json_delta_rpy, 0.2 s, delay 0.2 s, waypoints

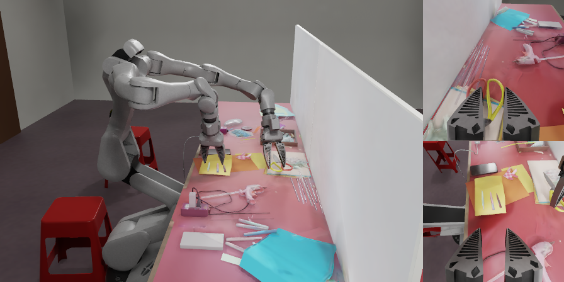R 379 -115 111, 3 37 -93, 100 -8 0, 69. L 663 -20 63, 17 -55 -82, -97 -24 -4, 61. Camera 542 -1766 810, -10 93 -34, 99 10 0

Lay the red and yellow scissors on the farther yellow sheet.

{"right": {"position": {"x": 0.0, "y": 0.2, "z": 0.6}, "rotation": {"roll": 0.0, "pitch": -0.2, "yaw": -0.1}, "grip": 0.58}, "left": {"position": {"x": -54.8, "y": 37.9, "z": -0.4}, "rotation": {"roll": -0.6, "pitch": 0.2, "yaw": -9.6}, "grip": 0.33}}
